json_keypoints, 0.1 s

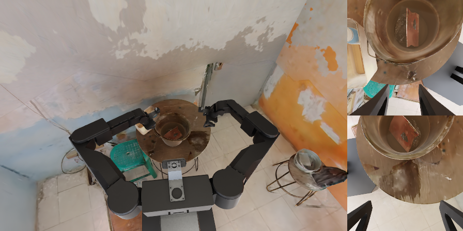R 493 -238 261, 8 45 -89, 99 -16 0, 89. L 484 110 282, 16 -30 -94, -87 -49 1, 38. Camera -164 7 1325, 56 -3 -83, -10 -99 -3
{"right": {"points": [483.5, -292.2, 367.1, 439.4, -228.6, 260.4, 546.7, -246.5, 260.9]}, "left": {"points": [465.5, 145.5, 395.0, 459.0, 95.4, 282.3, 509.6, 124.2, 281.6]}}

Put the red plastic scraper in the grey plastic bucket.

{"done": true}
